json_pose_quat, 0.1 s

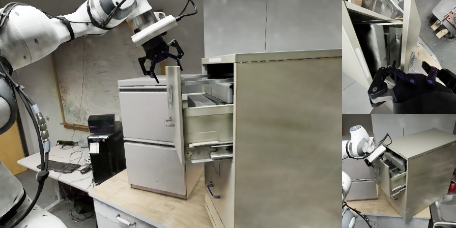R 463 -140 708, 38 -21 -90, -59 70 -41, 88. Camera -168 -555 750, 81 54 -23, 54 -84 -6
{"arm": {"position": [0.463, -0.140, 0.708], "rotation": [0.141, -0.349, 0.910, -0.171], "gripper": 0.088}}

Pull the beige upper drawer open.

{"arm": {"position": [0.445, -0.123, 0.705], "rotation": [0.153, -0.345, 0.910, -0.173]}}
